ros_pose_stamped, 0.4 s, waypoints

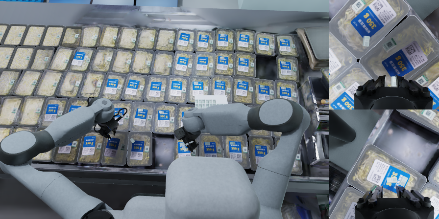R 405 -57 90, -1 0 -100, 85 53 0, 32. L 448 324 85, 0 1 -100, -76 65 1, 25. Camera -43 35 1319, 47 2 -88, 5 -100 0
right_pose: {position: {x: 0.4054, y: -0.0574, z: 0.0904}, orientation: {x: -0.487, y: -0.874, z: 0.000, w: 0.004}}
right_gripper: {position: 0.0318}
left_pose: {position: {x: 0.4476, y: 0.3237, z: 0.0848}, orientation: {x: -0.420, y: 0.908, z: 0.004, w: 0.003}}
left_gripper: {position: 0.0246}

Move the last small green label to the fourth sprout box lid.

right_pose: {position: {x: 0.4113, y: -0.1592, z: 0.1253}, orientation: {x: -0.520, y: -0.854, z: 0.000, w: -0.001}}
right_gripper: {position: 0.0323}
left_pose: {position: {x: 0.4357, y: 0.1807, z: 0.1054}, orientation: {x: -0.358, y: 0.934, z: 0.001, w: 0.003}}
left_gripper: {position: 0.0247}
